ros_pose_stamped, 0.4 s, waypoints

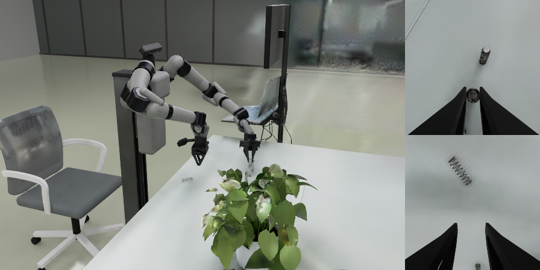R 301 -137 100, -5 1 -100, -12 99 1, 34. L 520 -9 88, 20 -66 -72, -96 -29 0, 16. Camera 851 -1664 828, -31 89 -34, 94 33 0
right_pose: {position: {x: 0.3010, y: -0.1367, z: 0.0995}, orientation: {x: 0.063, y: -0.998, z: -0.004, w: 0.022}}
right_gripper: {position: 0.0342}
left_pose: {position: {x: 0.5198, y: -0.0089, z: 0.0876}, orientation: {x: 0.746, y: -0.551, z: 0.301, w: 0.222}}
left_gripper: {position: 0.0164}

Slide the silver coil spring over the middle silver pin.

right_pose: {position: {x: 0.2688, y: -0.1460, z: 0.0880}, orientation: {x: 0.260, y: -0.966, z: -0.003, w: 0.009}}
right_gripper: {position: 0.0337}
left_pose: {position: {x: 0.5197, y: -0.0090, z: 0.0874}, orientation: {x: 0.746, y: -0.550, z: 0.301, w: 0.222}}
left_gripper: {position: 0.0106}
